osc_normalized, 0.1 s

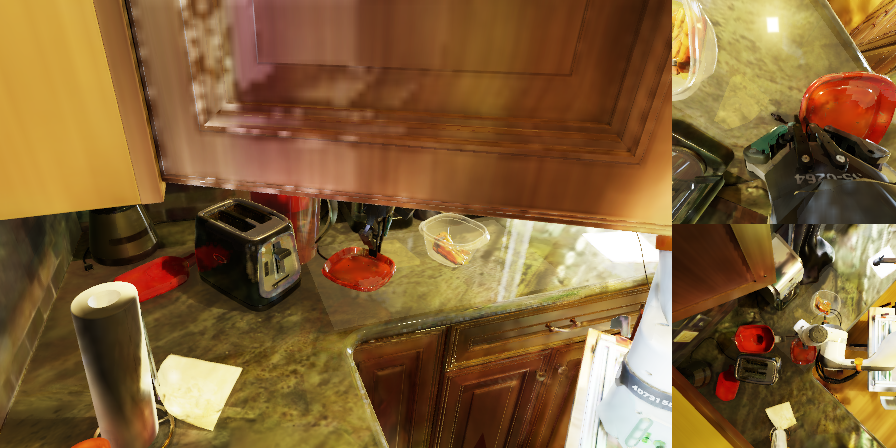R 600 -59 84, 2 1 -100, -1 100 1, 10. Camera 175 780 678, 47 -74 -48, -84 -54 0

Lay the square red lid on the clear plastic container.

[0.000, 0.000, 0.000, -0.009, 0.001, 0.003, 1.00]
